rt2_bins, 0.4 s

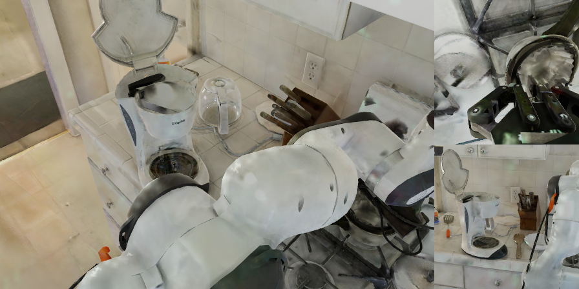R 685 -276 102, 22 2 -98, 44 89 11, 19. Camera 18 -226 816, 62 40 -68, 55 -84 0

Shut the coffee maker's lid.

0 124 138 155 128 128 128 203
